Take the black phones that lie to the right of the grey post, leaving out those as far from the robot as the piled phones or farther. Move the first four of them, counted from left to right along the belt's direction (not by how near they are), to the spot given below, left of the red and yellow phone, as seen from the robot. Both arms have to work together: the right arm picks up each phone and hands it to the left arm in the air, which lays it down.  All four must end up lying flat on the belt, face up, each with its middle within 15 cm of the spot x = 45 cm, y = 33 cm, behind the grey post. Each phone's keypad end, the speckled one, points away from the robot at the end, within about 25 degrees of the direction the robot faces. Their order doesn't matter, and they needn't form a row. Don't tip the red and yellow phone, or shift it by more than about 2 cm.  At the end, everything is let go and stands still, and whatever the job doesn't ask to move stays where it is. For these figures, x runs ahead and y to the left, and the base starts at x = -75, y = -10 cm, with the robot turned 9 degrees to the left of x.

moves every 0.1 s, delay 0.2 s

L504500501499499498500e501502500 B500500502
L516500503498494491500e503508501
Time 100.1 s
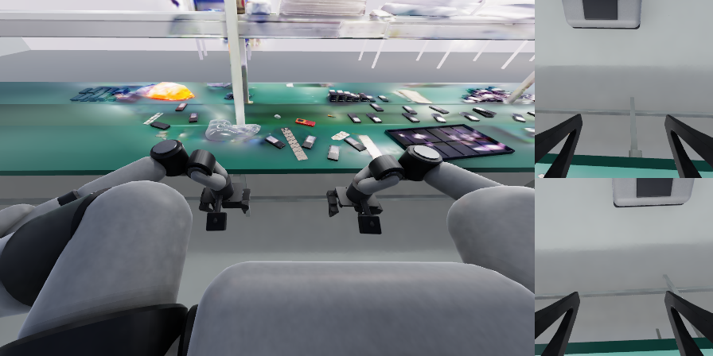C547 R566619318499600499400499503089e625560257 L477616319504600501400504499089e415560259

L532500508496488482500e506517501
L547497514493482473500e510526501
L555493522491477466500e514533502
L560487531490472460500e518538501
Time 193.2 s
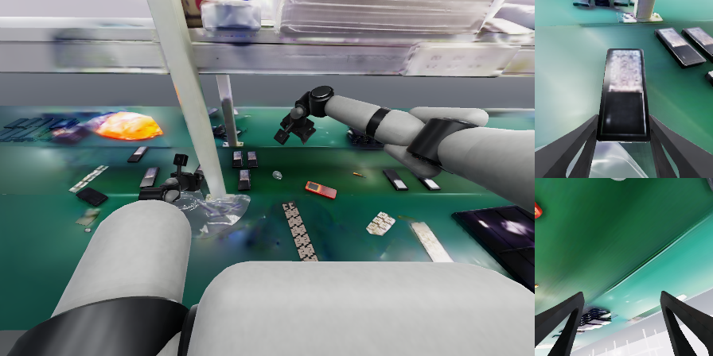C546 R530599403512592537429482568079e573541308 L424634381518553583598495482052e433597255

L499499503
L500501500
hold
hold
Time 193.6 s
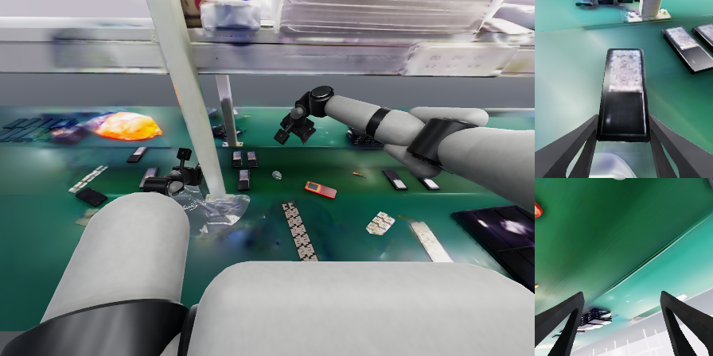C546 R530599403512592537429482568079e573541308 L423632384514556582599499484052e432594260

hold
L501502501
L501504502
L501507504
L501507506
L502505508
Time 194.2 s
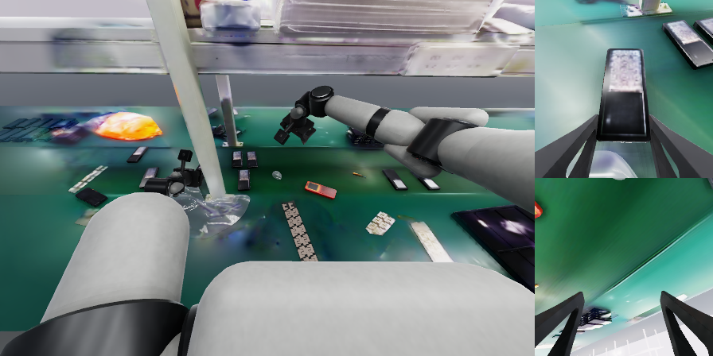C546 R530599403512592537429482568079e573541308 L423635383514558581599499484052e432594260

L503505508
L502505506
L503504506
L503500505501501500514
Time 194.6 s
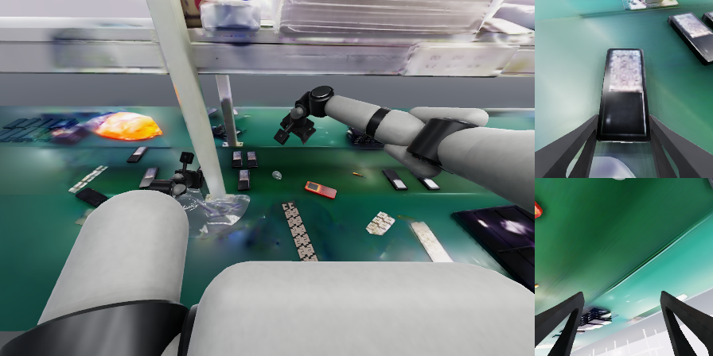C546 R530599403512592537429482568079e573541308 L422639385513558581599500484052e433594262

L504497504501501500512
L503497503501501500510
L503498502
L503498502
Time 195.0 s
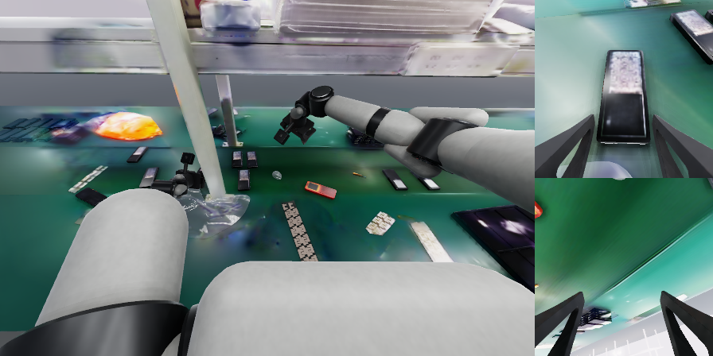C546 R530599403512592537429482568079e573541308 L422640386513558581599501484062e433594263

L503498502
L502494499
L502491497
L499483492
L492479486
L487477480499500500519
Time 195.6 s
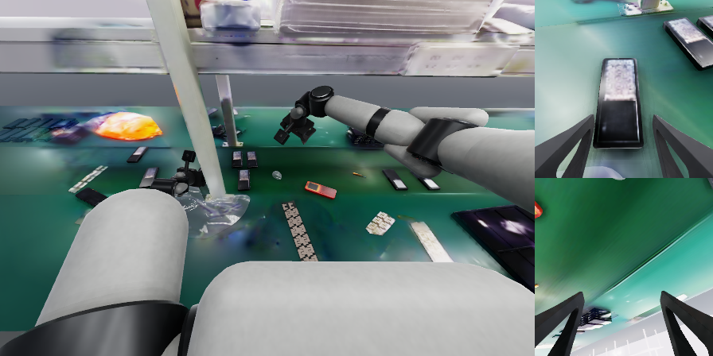C546 R530599403512592537429482568079e573541308 L424636386514557581598501483062e433594262

L486477477499500500519
L485478474499500500511
L487479474
L490485479
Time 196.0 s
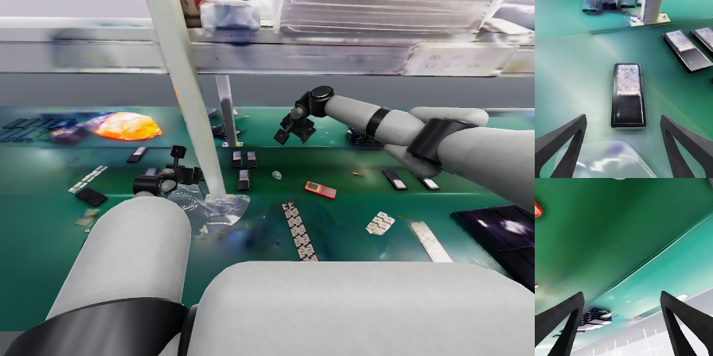C546 R530599403512592537429482568079e573541308 L419625379513556582599501483079e429593256

L494490485
L498497491
L500500496
L501501498
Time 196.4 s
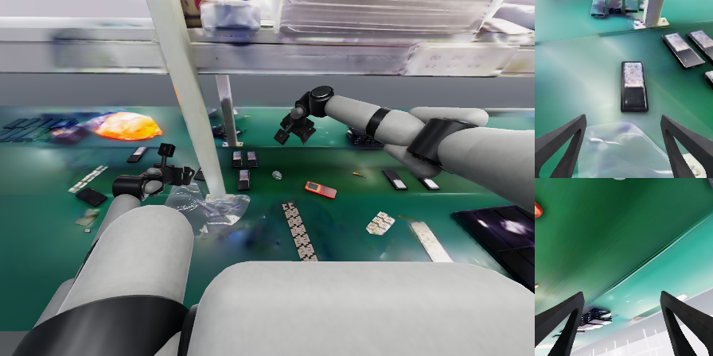C546 R530599403512592537429482568079e573541308 L416619373513556582599501483080e427593250

hold
hold
hold
hold
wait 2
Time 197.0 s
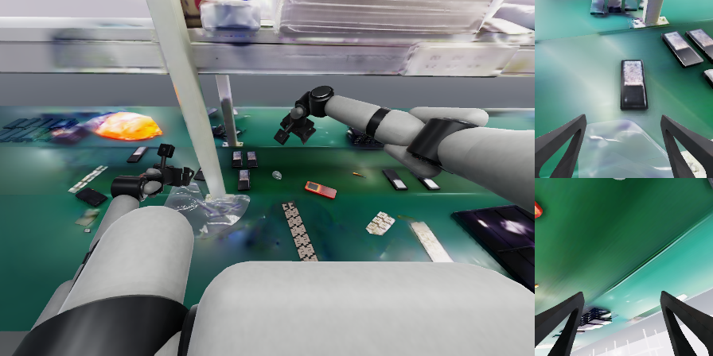C546 R530599403512592537429482568079e573541308 L416620372513557581599501483080e427593249

hold
hold
hold
hold
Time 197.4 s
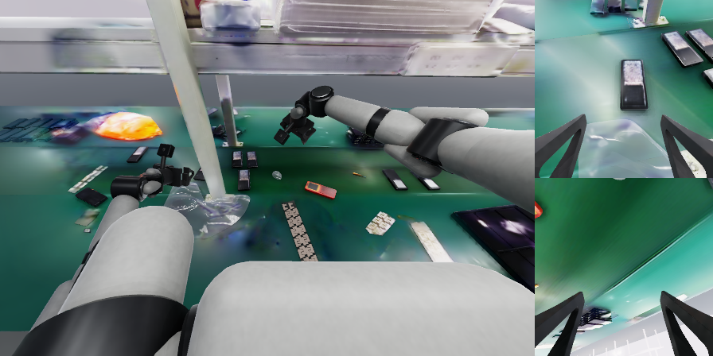C546 R530599403512592537429482568079e573541308 L416619372513557581599501483080e427593249

hold
hold
hold
hold
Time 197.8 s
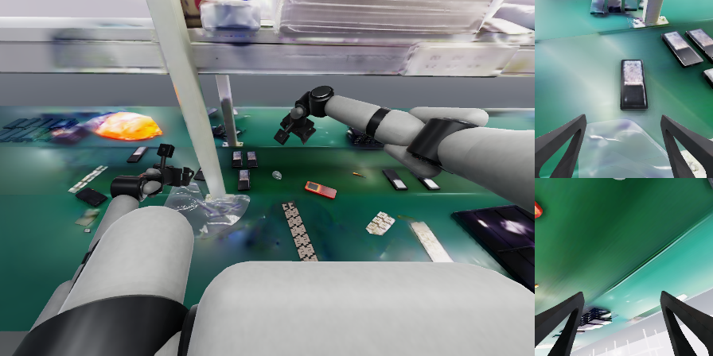C546 R530599403512592537429482568079e573541308 L416619372513557581599501483080e427593249

hold
hold
hold
hold
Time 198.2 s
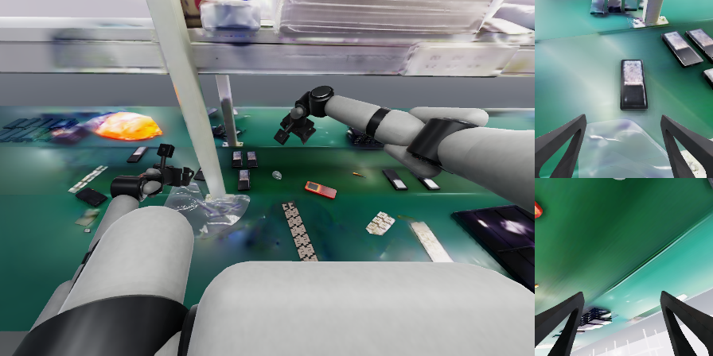C546 R530599403512592537429482568079e573541308 L416619372514557581599501483080e427593249

done
